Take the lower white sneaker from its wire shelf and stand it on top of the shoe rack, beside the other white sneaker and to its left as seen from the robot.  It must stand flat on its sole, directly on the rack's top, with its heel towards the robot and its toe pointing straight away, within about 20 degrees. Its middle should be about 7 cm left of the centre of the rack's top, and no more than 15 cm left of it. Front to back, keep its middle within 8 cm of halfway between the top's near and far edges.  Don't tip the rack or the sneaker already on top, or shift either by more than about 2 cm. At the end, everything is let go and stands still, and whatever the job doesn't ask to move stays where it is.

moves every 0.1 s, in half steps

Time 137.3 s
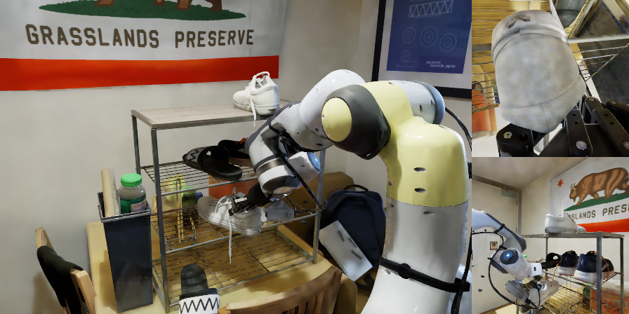C517 R500624516436565541429470436010e566521397

R501504508
R501502508
R499500508
R501498508
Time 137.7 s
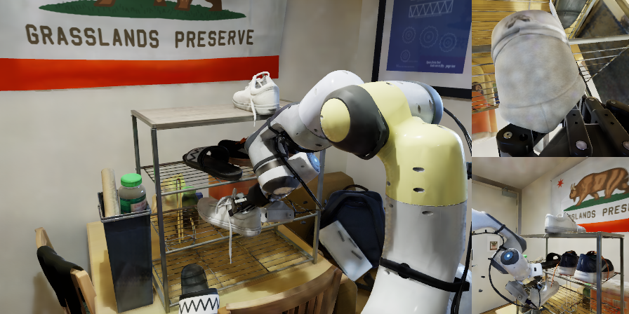C517 R500624516436565541429470436010e566521398

R501498506
hold
hold
hold
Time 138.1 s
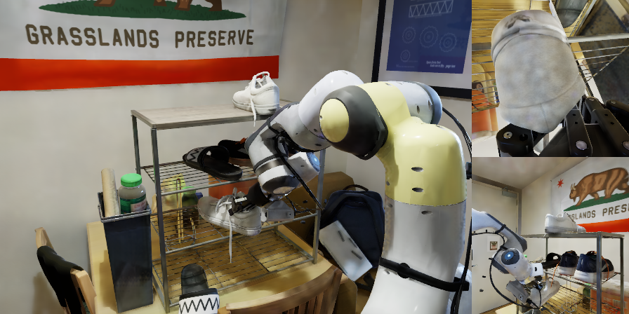C517 R500624517436565541429470436010e565521398

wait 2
R512488473496500497490
R524476449495500493490
R526474445495500493490
R535460424491502493490
R541452409491504493490
